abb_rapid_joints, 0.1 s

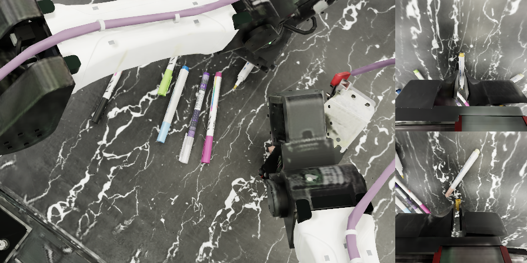R joints 42 113 77 -35 13 39, 320 -47 33, 39 5 -92, 2 -100 -4, 11. L joints -28 132 105 -42 -10 -27, 445 86 22, 38 0 -92, 3 -100 1, 12. Camera 178 -4 760, 15 12 -98, 58 -82 -2
T_ROB_R: MoveAbsJ [42.0,113.0,76.9,-35.4,12.9,38.6], vmax, fine, tool0;
T_ROB_R: g_MoveTo 10.7;
T_ROB_L: MoveAbsJ [-27.6,132.4,104.5,-42.2,-10.3,-27.0], vmax, fine, tool0;
T_ROB_L: g_MoveTo 11.6;

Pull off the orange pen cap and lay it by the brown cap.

T_ROB_R: MoveAbsJ [42.2,113.6,75.0,-35.7,14.1,37.8], vmax, fine, tool0;
T_ROB_R: g_MoveTo 0.0;
T_ROB_L: MoveAbsJ [-27.8,132.6,104.4,-41.2,-11.2,-26.4], vmax, fine, tool0;
T_ROB_L: g_MoveTo 0.0;
